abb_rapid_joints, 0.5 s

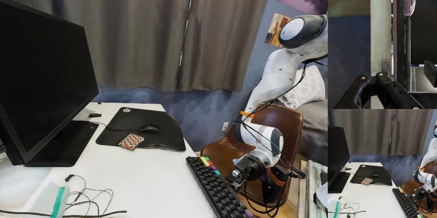R joints -41 54 14 -145 73 110 -104, 269 166 20, 19 98 -7, 3 6 100, 59. Camera 214 593 398, 62 -70 -36, -71 -69 12
MoveAbsJ [-40.6,53.5,13.8,-145.3,73.2,109.9,-103.6], vmax, fine, tool0;
g_MoveTo 58.6;

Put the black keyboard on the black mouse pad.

MoveAbsJ [-40.8,54.6,14.0,-145.1,73.1,110.0,-104.8], vmax, fine, tool0;
g_MoveTo 0.4;
